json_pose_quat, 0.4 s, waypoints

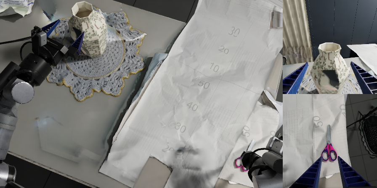R 430 -300 84, 41 2 -91, -10 -99 -6, 40. L 542 457 255, 100 -7 0, -7 -100 2, 102. Camera 150 -7 1053, 32 16 -93, 43 -90 0
{"right": {"position": [0.430, -0.300, 0.084], "rotation": [0.020, -0.976, 0.056, -0.211], "gripper": 0.040}, "left": {"position": [0.542, 0.457, 0.255], "rotation": [0.033, 0.707, -0.019, 0.707], "gripper": 0.102}}

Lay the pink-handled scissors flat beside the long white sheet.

{"right": {"position": [0.428, -0.301, 0.092], "rotation": [0.020, -0.974, 0.058, -0.220], "gripper": 0.042}, "left": {"rotation": [0.033, 0.706, -0.019, 0.707], "gripper": 0.103}}
